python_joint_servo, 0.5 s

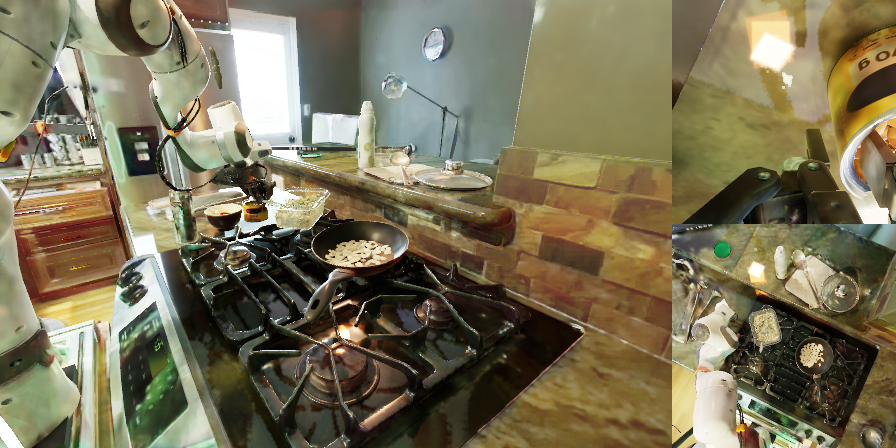R joints 27 33 14 -106 -32 160 33, 562 481 58, 36 21 -91, -51 86 0, 24. Camera 197 -540 373, 50 79 -35, 84 -54 -1
arm.servo_j([0.467, 0.570, 0.243, -1.842, -0.550, 2.785, 0.582])
arm.gripper.move(0.024)

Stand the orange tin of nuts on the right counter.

arm.servo_j([0.461, 0.578, 0.250, -1.833, -0.546, 2.785, 0.565])
arm.gripper.move(0.000)
